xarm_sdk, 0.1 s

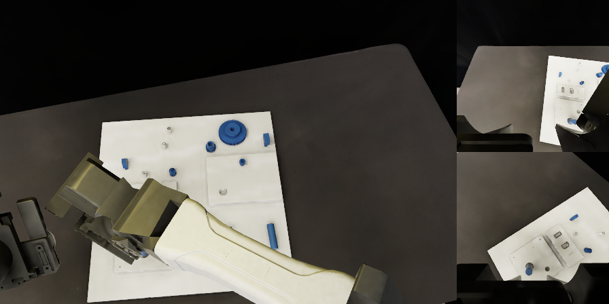R 348 111 113, 35 36 -87, 73 -69 1, 44. L 336 252 210, 71 1 -70, -1 -100 -2, 74. Camera 146 -1 754, 44 -11 -89, -25 -97 -1
right.set_servo_cartesian([347.9, 111.5, 112.7, 179.2, -30.0, 47.1])
right.set_gripper_position(508)
left.set_servo_cartesian([336.4, 252.1, 210.1, -178.6, -45.5, -1.3])
left.set_gripper_position(850)

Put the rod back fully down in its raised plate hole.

right.set_servo_cartesian([340.2, 118.9, 85.6, 179.7, -28.2, 47.0])
right.set_gripper_position(505)
left.set_servo_cartesian([336.1, 252.1, 210.0, -178.7, -45.4, -1.3])
